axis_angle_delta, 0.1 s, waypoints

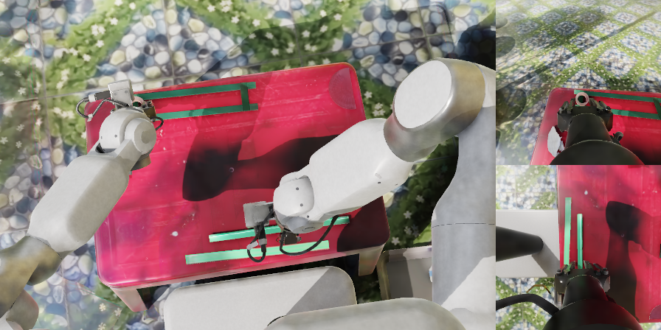R 293 -61 13, -1 6 -100, 100 2 -1, 28. L 606 218 17, 50 5 -86, 9 -100 0, 40. Camera 120 35 1357, 23 -3 -97, -14 -99 0

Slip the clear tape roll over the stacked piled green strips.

right position: 0.2 -0.1 -0.3; rotation: 0.00 -0.46 -0.89 0.7; gripper: 0.3
left position: -0.9 -0.4 3.0; rotation: -0.25 -0.67 -0.70 0.4; gripper: 3.0
